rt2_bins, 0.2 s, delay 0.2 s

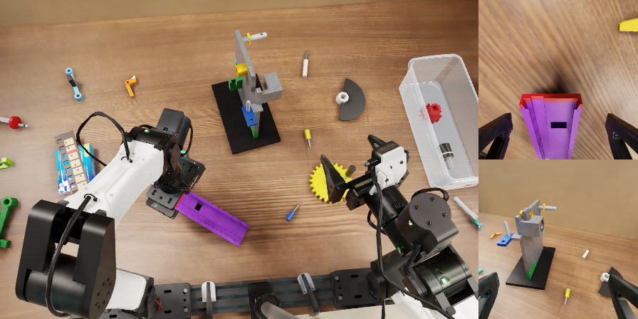R 218 -167 240, 93 34 -14, 35 -94 0, 95. L 217 156 56, -5 -10 -99, 83 -55 1, 80. Camera -41 47 891, 37 -2 -93, -8 -100 -1

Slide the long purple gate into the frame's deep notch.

0 128 128 128 128 128 128 0 128 128 125 129 130 128 41
